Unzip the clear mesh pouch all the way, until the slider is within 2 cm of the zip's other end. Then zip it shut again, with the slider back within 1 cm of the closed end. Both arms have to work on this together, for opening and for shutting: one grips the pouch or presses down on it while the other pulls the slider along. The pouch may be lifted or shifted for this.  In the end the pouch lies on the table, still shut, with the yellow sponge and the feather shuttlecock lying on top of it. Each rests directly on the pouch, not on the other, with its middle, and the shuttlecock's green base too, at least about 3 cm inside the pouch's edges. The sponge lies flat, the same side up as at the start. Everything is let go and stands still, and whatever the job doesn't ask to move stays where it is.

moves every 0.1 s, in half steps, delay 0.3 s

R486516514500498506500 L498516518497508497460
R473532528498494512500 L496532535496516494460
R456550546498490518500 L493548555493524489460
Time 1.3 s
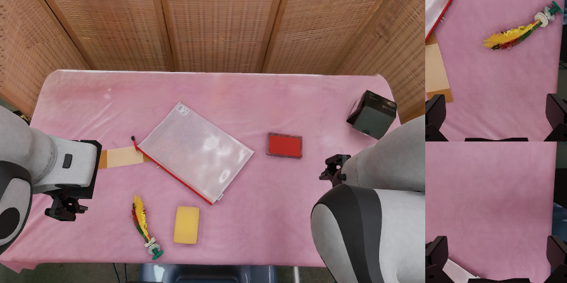C567 R564636277500600498496498400084e559548161 L435631280500600501500501400085e433550161

R443564556495486524500 L492562567490528488461
R439570563495486526500 L496568575488532485471
R454556551494488521500 L502554565488524487481
R455554554494488521500 L503552567488524487492
R451554557495488524500 L502550571490526486500
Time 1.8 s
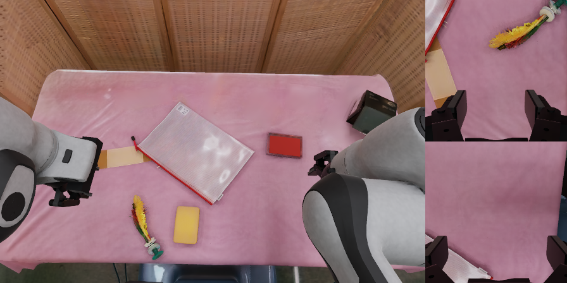C567 R559642281493600497499497400084e560546168 L433637286503600500489500401046e433547168

R445558563497486526500 L502554577490530486500
R455550554499488521500 L500546564491524488500
R456554556497488520500 L499552566490526488500
R453556557496488522500 L500554570490528486500
R447562564497488525500 L500558577490530486500
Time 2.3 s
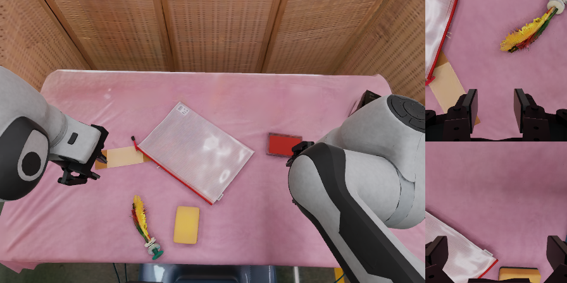C567 R550652290480598493506494400084e562542185 L432646296509599494474497404033e431542186

R457552554499490519500 L499550568491524488500
R456558556499488519500 L498554570491524488500
R453560559499488521500 L498556574491526488500
R447564564497486525500 L497560578490530486500
R459554555498490518500 L497552567491524488500
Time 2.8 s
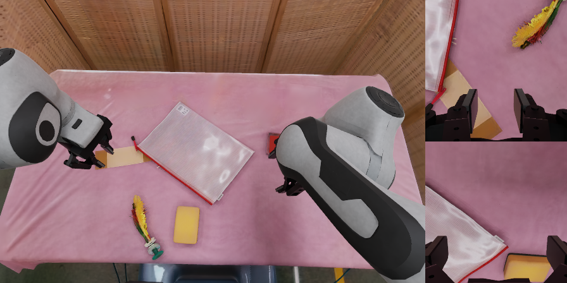C567 R542661298469594489513493401084e561541202 L431654305514598487458494409033e431541204

R458558557498488518500 L497554567490524488500
R455560560499488521500 L497556567488526487500
R447564564497486525500 L495558573488530485500
R456554550497488520500 L494548562490524488500
R453556553497488520500 L492552563490524488500
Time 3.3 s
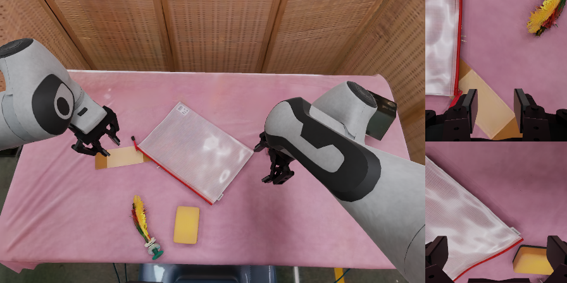C567 R534670306459590485520493402084e558544218 L430663315517597482445494417033e433545222

R446558555496488522500 L490554567488526487500
R440562559497486526500 L488558572488530485500
R452552550496488522500 L492548563490524488500
R453556553496488522500 L495552566490524486500
R454558556495488524500 L497554567488526485500
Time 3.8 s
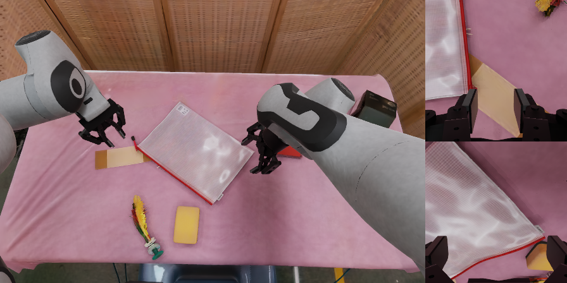C567 R526680315450584481526494404084e556551234 L429672325519595475432494427033e434552238

R451558559497488525500 L497554571489526483500
R455552552498490523500 L496550564490522486500
R469538538500492517500 L497548561492520486500
R480522525500496513500 L497542554492520486500
R488506515501498509500 L499534549492518486500
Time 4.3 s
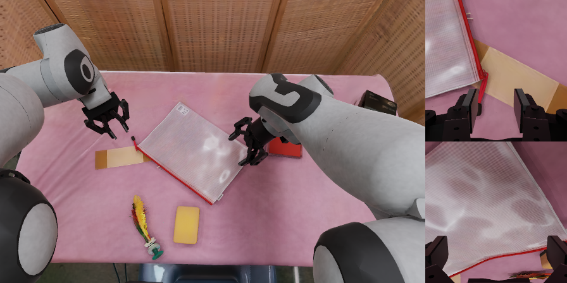C567 R518689323442577475533494406084e554561248 L428680334520592467421495439033e434562252

R492498510502498507500 L499528544493514489500
R493494506502498507500 L498524540495512490500
R493496502502498507500 L498520533495510492500
R496500501 L500518530495510492500
L499516527495510492500
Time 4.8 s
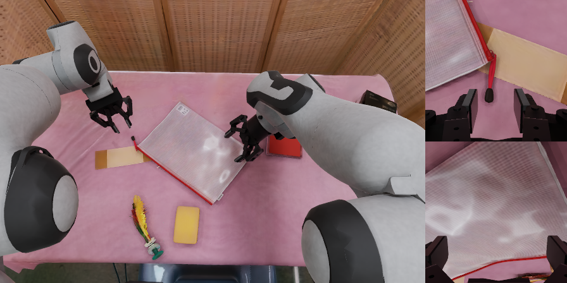C567 R516693326440575473535495407084e554566254 L427687341520590462415497448033e433572261

L499516525496510492500
L498516523496508494500
L498512518496506494500
L497508514497504497500
L498504510497504497500
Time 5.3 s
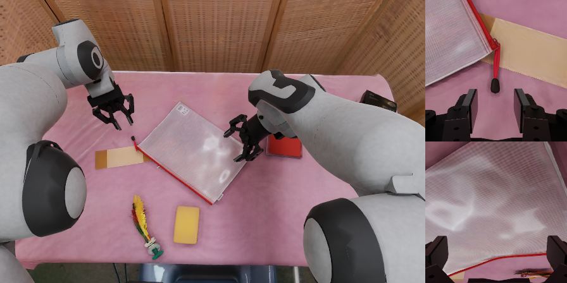C567 R515693326438573473536497407084e554567254 L427690345521589460412499452033e432577265

L499502508
L498500506
L498502506
L498502506
L496504505
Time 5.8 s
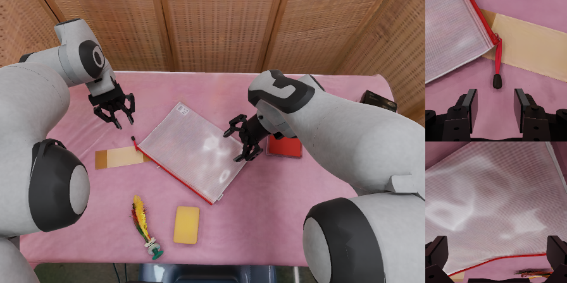C567 R515693327438573473536497407084e554567254 L427691346521589459412499453033e431579267

L497504503
L499502502
hold
hold
L499496497
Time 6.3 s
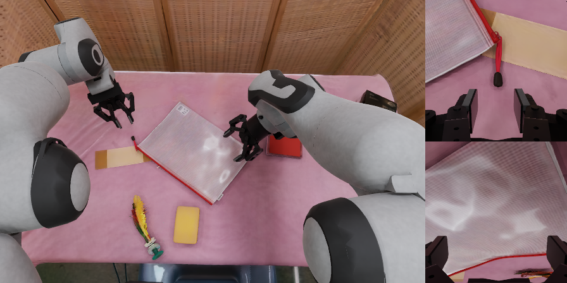C567 R515693327438573473536497407084e554567254 L426691347522588458411500454033e431581268

L499498497
L499498496
L499498496
L501498496
L501498496
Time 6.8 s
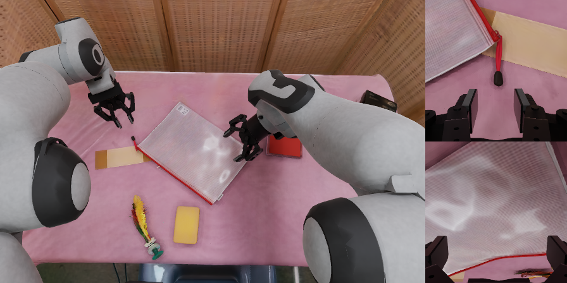C567 R515693327438573473536497407084e554567254 L426691347521588458411500455033e431582268

R499516497 L507512481
R497530497 L513526464
R497530497 L513526464
R496540499 L515534465
R497544503 L514536469
R495544507 L512534473
R497542509 L512532474
R496536511 L510526478
R496530511 L509520482
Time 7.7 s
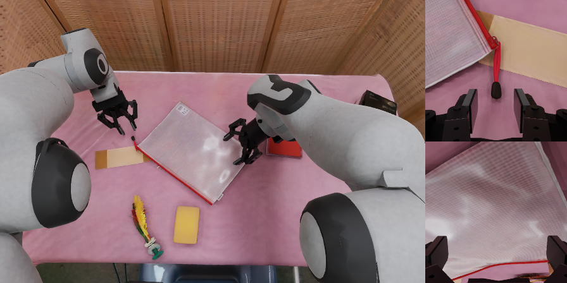C567 R515698325437573472536495407084e554569256 L428697343522587456411499454033e431582268

R498528512 L507518486
R498526512 L506518489
R498528512 L505518493
R498528512 L506520496
R498524512 L505518498
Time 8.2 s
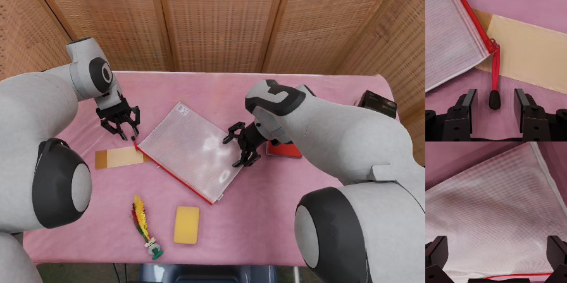C567 R515703324438573472536495407084e554572258 L429702340521587456411499454033e431582268

R498520512 L505514498
R498518510 L504514499
R498518510 L503512499
R499518508 L503512499
R500516506 L503512499
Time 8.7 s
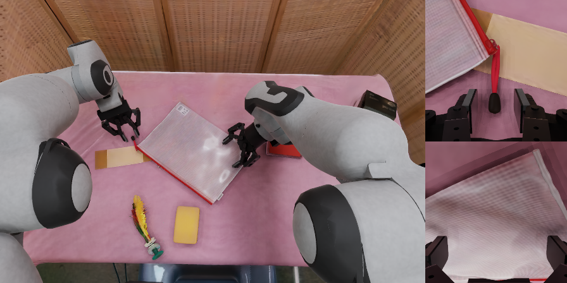C567 R515705325437573472536495407084e554573259 L429703340521587456411499454033e431582268

R501514504 L503510497
R501510504 L505506498
R503508503
R503508503
R503508503
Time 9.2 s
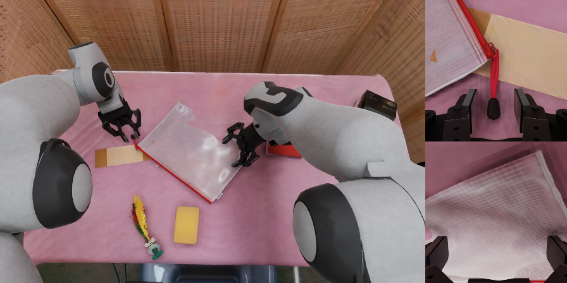C567 R514706326437573473536497407084e554573260 L429705340521588457411499455033e431582268

R503508503
R503508503
R503508503
R504508501
R502508501
R502508501
R504508501
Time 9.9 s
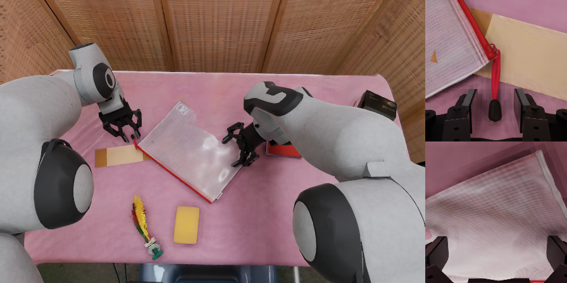C567 R514706326437573473536497407084e554573260 L430705340521588458411499454033e432581268

R504508501 L496498499
R502508501 L496498499
R504516499 L495498502500502500467
R507524498 L493496508500502500467
R507524498 L495498509500502500472
R507524498 L495498507500500500482
R507524498 L492498504502488501491
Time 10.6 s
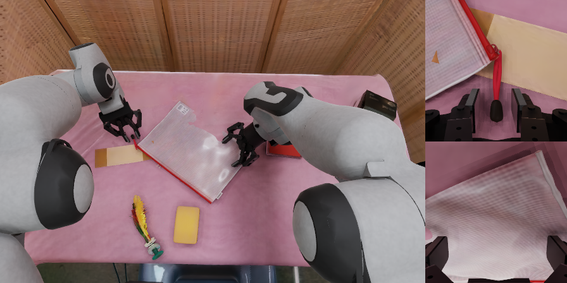C567 R514706326437573473536497407084e554573260 L430705340521588458411500455023e432581268

R507524498 L487498500503474503491
R507524498 L483494494506462507491
R507524498 L480492491509454510491
R507524498 L480490486510450514491
R508524496 L480490484512450515491
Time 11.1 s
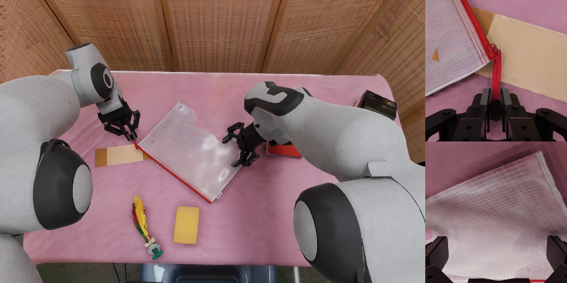C567 R514706326437573473536497407084e554574260 L429705340523589460413500450009e432580267

R508524496 L482490480508450514491
R508524496 L482492479506450513491
R508524496 L482492479504450512491
R508524496 L483492477502452511491
R508524496 L485492477502452513491
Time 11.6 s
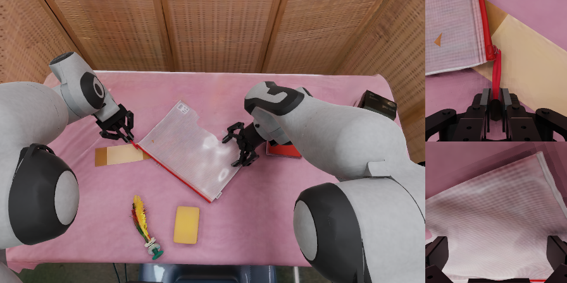C567 R514706326436572474535497407084e554574260 L427704338528592473431500427009e431573262

R508524496 L486490476501452515491
R508524496 L488488474502450518491
R508524496 L488488474503450520491
R508524496 L491486473502450524491
R508524495 L493486474501452526491
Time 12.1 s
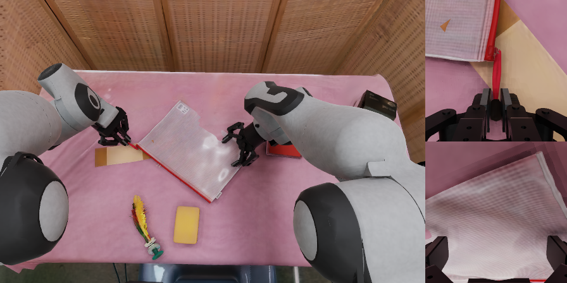C567 R514706326436572474535497407084e554574260 L425703335529594484456498410009e433567257

R510524495 L494484475499452527491
R510524495 L497484473499452527491
R510524495 L499484474496452528491
R510524495 L501484475493454530491
R510524495 L502484477493454530491
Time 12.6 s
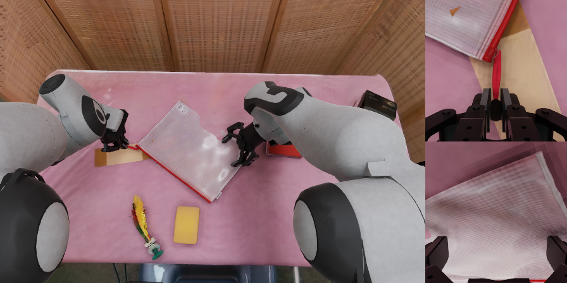C567 R514706326436572473536497407084e554574260 L425702331519598494485496401009e437561252

R510524495 L504484478492454529491
R510524495 L505484481490454528491
R510524495 L507484481490454526491
R510524495 L508484484488454526491
R510524495 L510484484486452527491
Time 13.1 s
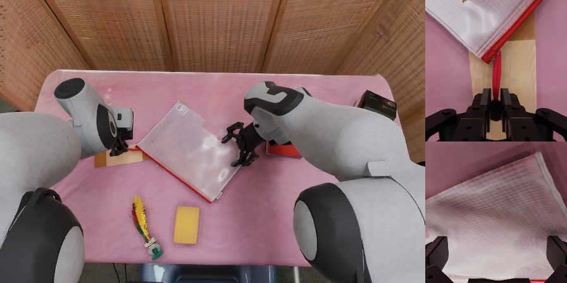C567 R514706326436572473536497407084e554574260 L426700328504600494516494401009e444558247

R510524495 L511484487482452525491
R510524495 L510484491480452525491
R512524496 L510486497478454524491
R512524496 L508488501478454526491
R512524496 L512490502477454528491
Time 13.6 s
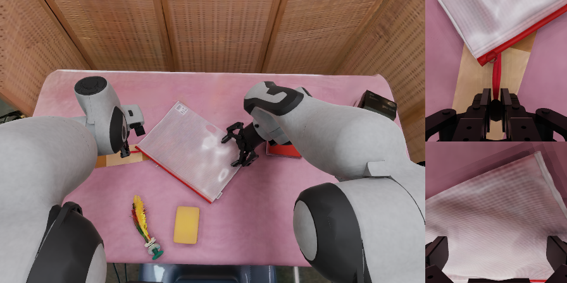C567 R514706326436572473536498407084e554574260 L429698324494599488545492411009e450558245

R512524496 L516492502474454529491
R512524496 L525492496473454526491
R512524496 L532492495474456525491
R512524496 L541494487475456523491
R512524496 L549494482476454519491
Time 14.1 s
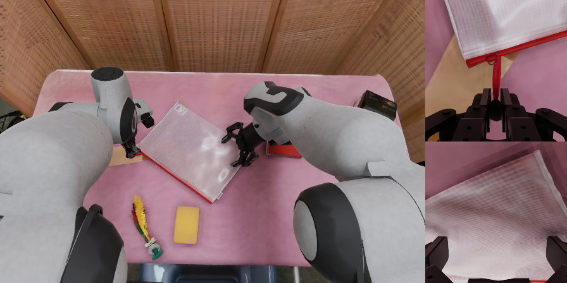C567 R513706326436572473537498407084e554574260 L433696321490596474570488429009e455560246

R512524496 L561496473480452514491
R514524497 L569498468483452513491
R514524497 L578498461486454510491
R514524497 L584496456486454508491
R514524497 L568498465489464507491
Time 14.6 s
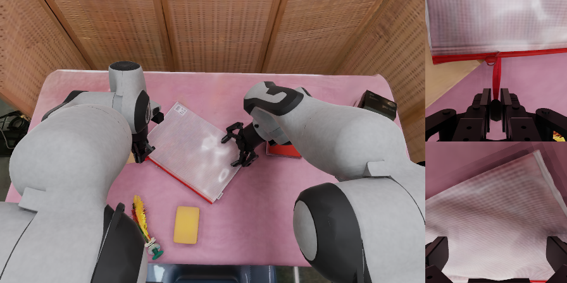C567 R513706326436572473537498407084e554574260 L442695316492591460587487453009e459562247

R512524496 L572496460492468504491
R512524496 L579494454494470504491
R512524496 L577494454497472503491
R512524496 L583494447497480503491
R512524496 L586494444499488502491
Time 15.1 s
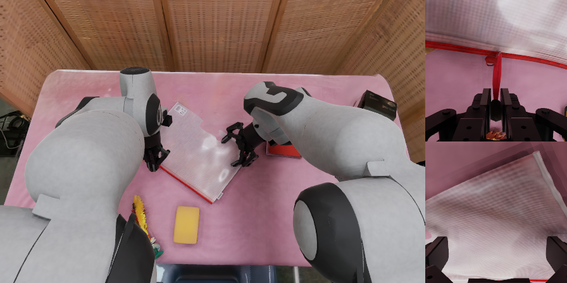C567 R514706326436572473536498407084e554574260 L454695309500589454596487475009e461562246

R512524496 L579492448499492502491
R512524496 L581492447499494502491
R512524496 L585492444
R512524496 L576492449
R512524496 L579492446
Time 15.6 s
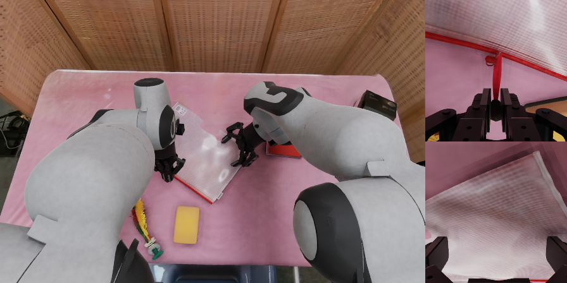C567 R514706326436572473536498407084e554574260 L467695300503588454598488484009e463559241

R512524496 L583492443
R512524496 L574492448
R512524496 L578492445
R512524496 L578492445
R512524496 L572490448
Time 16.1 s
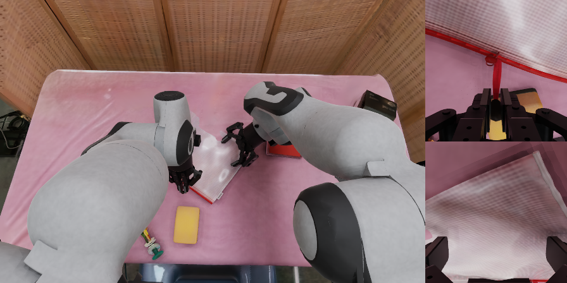C567 R514706326436572473536498407084e554574260 L480695292504589454598488484009e464556236

R512524496 L555490461
R512524496 L547490466
R512524496 L541490470
R512524496 L538490471
R512524496 L536490473
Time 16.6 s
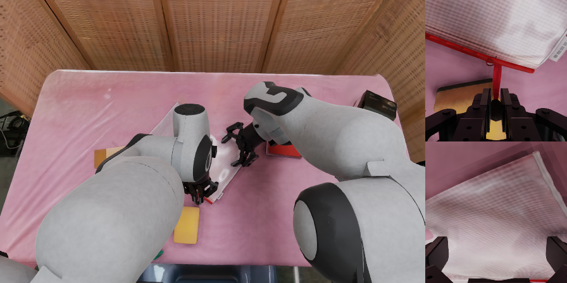C567 R514706326436572473536498407084e554574260 L492696284504589454598488484009e465555232

R512524496 L533490474
R512524496 L530490475
R512524496 L530490477
R512524496 L528490476
R512524496 L527490478
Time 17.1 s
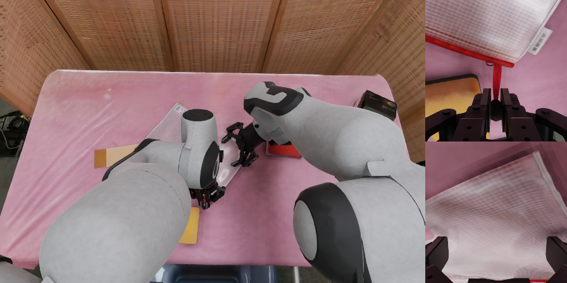C567 R514706326436572473536498407084e554574260 L496696281504589454598488484009e466554230

R512524496 L522490480
R512524496 L519490483
R512524496 L514490486
R512524496 L513490488
R512524496 L510490489
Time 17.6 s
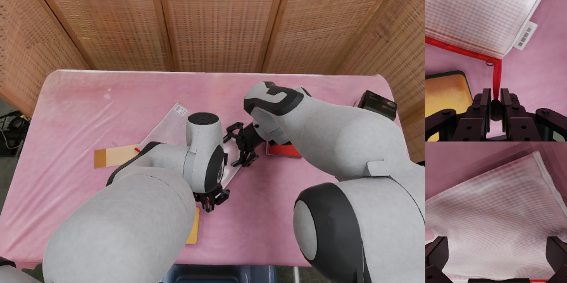C567 R514706326436572473536498407084e554574260 L499696279504589454598488484009e466554229

R512524496 L510490489
R512524496 L505492491
R512524496 L500492494
R512524496 L499494496
R511524498 L499494496
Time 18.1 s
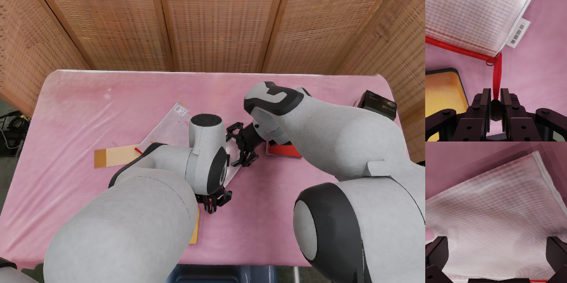C567 R514706326436572473536498407084e554574260 L501695278504589454598488486009e466554229

R511524498 L497496497
R511524498 L497496497
R511524498500500494500 L497496497
R511524498500500494500 L497496497
R511524498500500494500 L497498497
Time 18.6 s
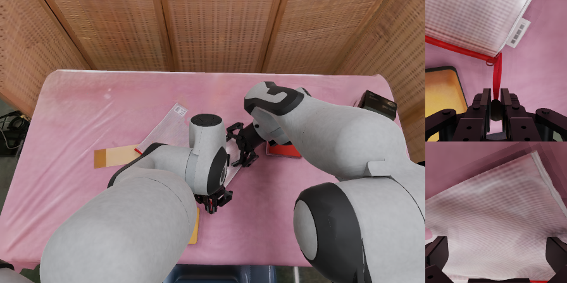C567 R514706326436572473536498407084e554574260 L501695277504589454598488487009e466554229

R511524498500500494500 L497498497
R513524498500502494500 L497500497
R513524498500502494500 L497500497
R513524498500502494500 L497500497
R513524498500502494500 L497502497
R513524498500502494500 L497502497
R513526498500500494500 L482502502497510501491
R513526498500500494500 L469502508499518502491
R515526499500500494500 L467502509497526501491
R517526500500500494500 L469504508498532499491
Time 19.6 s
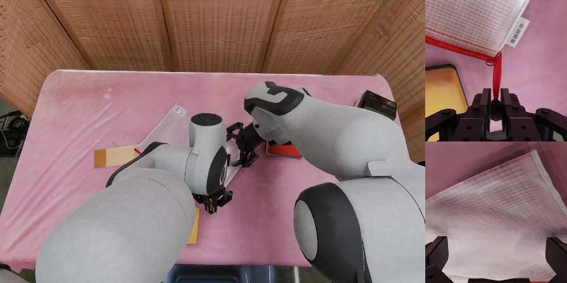C567 R513706326436572473536498407084e554574260 L501694277504589454598488486009e465553229

R522526499501500492500 L470506512498536499491
R523528500501500492500 L469508514498540499491
R523528500501500492500 L462508522497540501491
R525528501501500492500 L454510528497540501491
R525528501501500492500 L442512536497540501491
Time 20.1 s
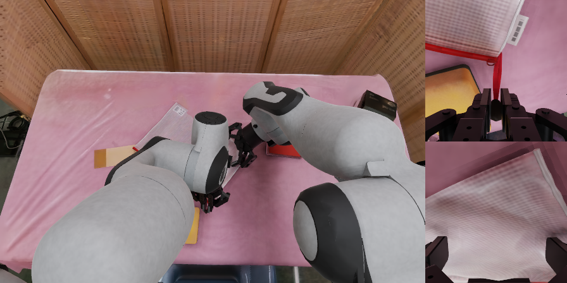C567 R512705325435571473536497407084e554574260 L498693278496589454595489470009e465553229

R527528501503500492500 L433514544497540501491
R527528501503500492500 L423514553497540503491
R527528501503500492500 L415514558497540503491
R527530501503500492500 L409516562496540505491
R528530500503498492500 L404516565496540505491
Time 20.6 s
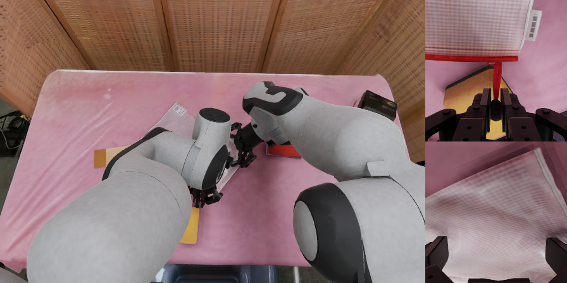C567 R512705325435571473536497407084e554574260 L491692282487589457585488449009e464553230

R528530500503498492500 L401516568496540505491
R528530500503498492500 L399518567496540505491
R530530500503498491500 L396518568499540504491
R530530500503500491500 L396520568502542501491
R532530501503500491500 L394522568506542496491
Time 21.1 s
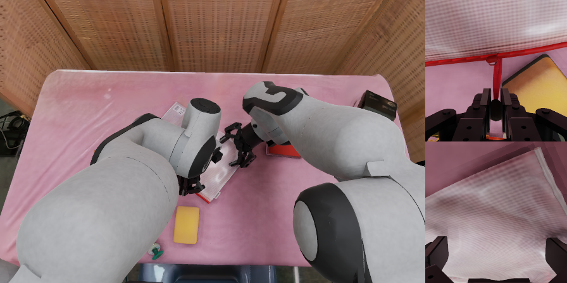C567 R511705325435571473536497407084e554574260 L477692291478589461571488431009e462554232

R532530501503500491500 L392524567509542493491
R532530501503500491500 L391528564514540486491
R532530501503500491500 L392528563518540479491
R532528501502500490500 L417522546515532482491
R530526500501500492500 L419518547516532478491
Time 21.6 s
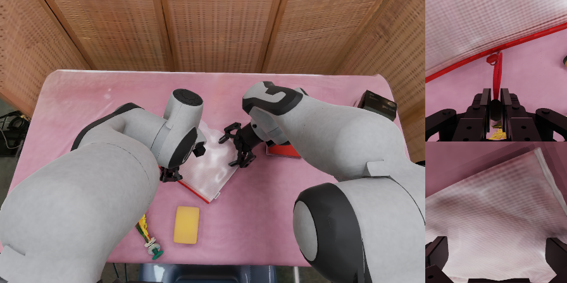C567 R511705325435571473536497407084e554574260 L462692302472591469553487416009e459554235

R530526500501500492500 L418518551517534476491
R530526500501500492500 L433516544516528480491
R530526500501500492500 L427518548515528476491
R530526500501500492500 L425520553517530472491
R530526500501500492500 L440518548515526476491
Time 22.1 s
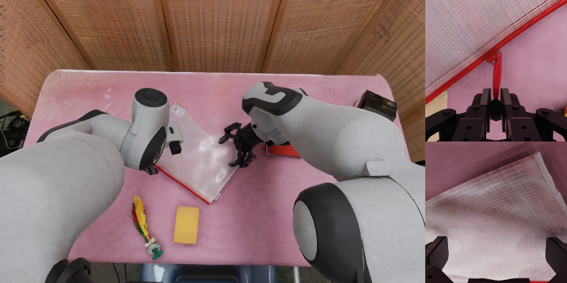C567 R511705325435571473536497407084e554574260 L448695310479596480534488407009e453553236

R530526500501500492500 L431520554514528473491
R530526500501500492500 L429522561515532471491
R530526500501500492500 L441520555513526477491
R530526500501500492500 L434522563513528475491
R530526500501500492500 L431526571514530473491
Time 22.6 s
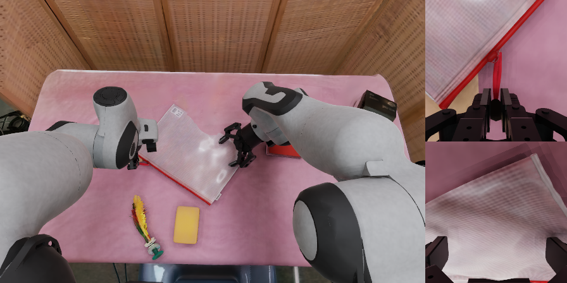C567 R511706325435571473536497407084e554574260 L437696315493599487518488402009e446553239

R530526500501500492500 L446526565514524480491
R530526500501500492500 L443530569512526479491
R530526500501500492500 L449532569511530476491
R530526500501500492500 L458532563509526480491
R530526500501500492500 L457534565508526477491
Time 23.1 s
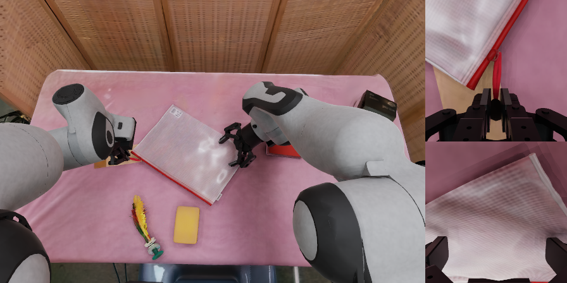C567 R511705326435571473536498407084e554574260 L429697320509599491501491400009e438554242

R530526500501500492500 L462536563507528475491
R530526500499500491500 L468536559506524479491
R530526500499500491500 L472538560506526477491
R530526500499500491500 L477538558506528477491
R530526500499500491500 L481538553507522481491
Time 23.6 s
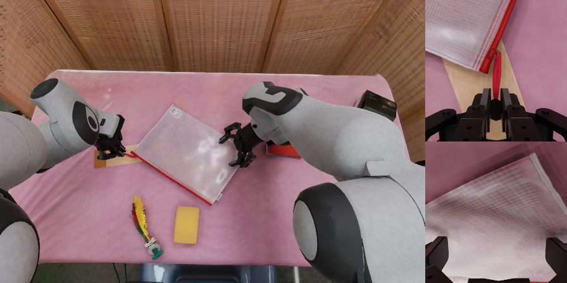C567 R511705326435571473536498407084e554574260 L424698324523597489483493402009e433557246

R530528500499500491500 L482538555506524483491
R530528500499500491500 L484538554504528482491
R530528498499500491500 L488538557506532485491
R529528498499500491500 L488538557504536489491
R529528498499500491500 L487538553507526494491
